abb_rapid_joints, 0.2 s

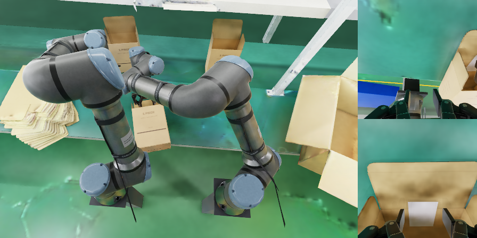R joints -38 -130 -77 -85 106 33, 428 167 34, -44 -13 -89, 27 -96 1, 63. L joints -67 -114 -93 -108 96 5, 416 343 118, -68 -18 -71, 26 -97 0, 40. Camera -120 -22 955, 47 1 -88, 7 -100 2
T_ROB_R: MoveAbsJ [-37.7,-130.3,-77.0,-85.5,105.5,33.2], vmax, fine, tool0;
T_ROB_R: g_MoveTo 62.6;
T_ROB_L: MoveAbsJ [-66.9,-114.1,-92.7,-107.8,96.0,5.4], vmax, fine, tool0;
T_ROB_L: g_MoveTo 40.0;

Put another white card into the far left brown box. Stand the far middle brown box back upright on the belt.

T_ROB_R: MoveAbsJ [-39.9,-127.6,-75.9,-79.3,98.1,33.2], vmax, fine, tool0;
T_ROB_R: g_MoveTo 63.5;
T_ROB_L: MoveAbsJ [-67.1,-114.2,-92.7,-107.8,95.8,5.3], vmax, fine, tool0;
T_ROB_L: g_MoveTo 40.5;
